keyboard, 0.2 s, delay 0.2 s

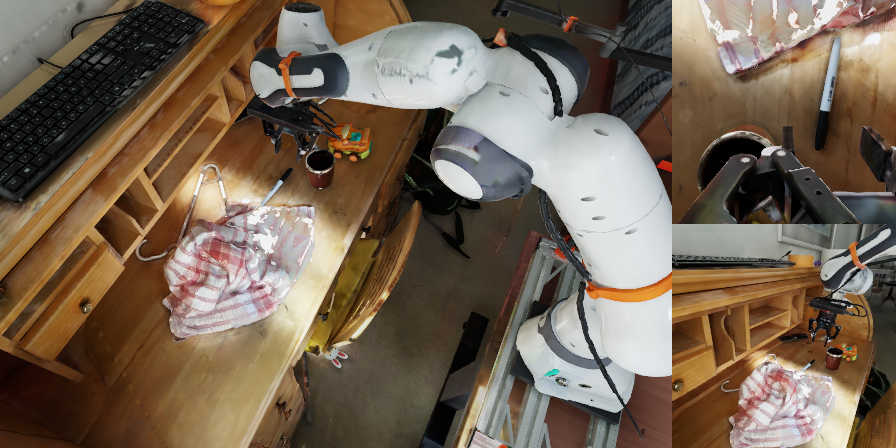R -113 817 689, -15 97 -18, -92 -7 38, 54. Camera 1113, 0 86 52, 100 0 0

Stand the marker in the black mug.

> a12 f15 s3 i3 e2 x8
